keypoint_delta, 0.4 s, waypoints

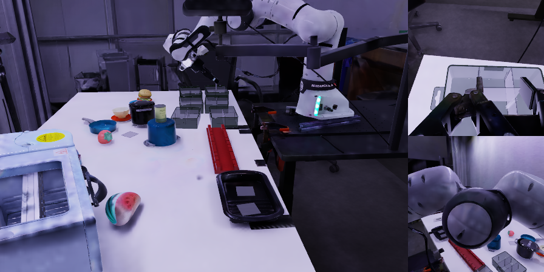R 65 438 1863, 76 64 9, 14 -3 -99, 49. Camera 534, 0 38 92, 100 0 0

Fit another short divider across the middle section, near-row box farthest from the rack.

R498513501502499487499500516
